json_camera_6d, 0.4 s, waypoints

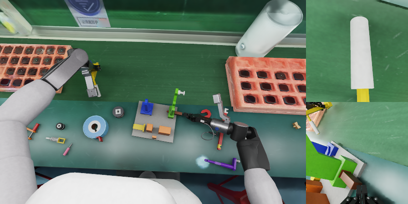R 168 65 840, -81 -23 54, 57 -7 82, 0. L -329 -179 912, -11 -5 99, -97 20 -9, 20. Camera 841, 0 -33 -94
{"right": {"position": [0.168, 0.065, 0.840], "rotation": [0.152, -0.971, -0.184, 0.568, -0.067, 0.820], "gripper": 0.000}, "left": {"position": [-0.329, -0.179, 0.912], "rotation": [0.196, 0.978, 0.068, -0.975, 0.202, -0.094], "gripper": 0.020}}

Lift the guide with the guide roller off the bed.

{"right": {"position": [0.168, 0.066, 0.841], "rotation": [0.152, -0.971, -0.184, 0.568, -0.067, 0.820], "gripper": 0.000}, "left": {"position": [-0.329, -0.175, 0.919], "rotation": [0.197, 0.978, 0.067, -0.975, 0.203, -0.093], "gripper": 0.005}}
